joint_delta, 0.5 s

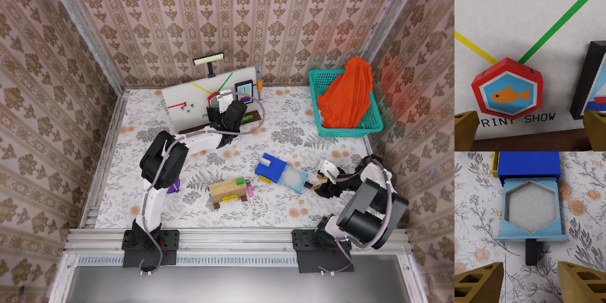R joints -37 77 36 -55 -42 -99, 198 -310 70, 32 58 -75, 88 -48 0, 45. L joints -43 122 84 9 -47 -24, 503 42 155, 93 18 -33, 21 -98 4, 88. Camera -165 4 949, 49 2 -87, 0 -100 -3

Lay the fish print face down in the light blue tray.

R500500500500500500501 L510533516509438506501
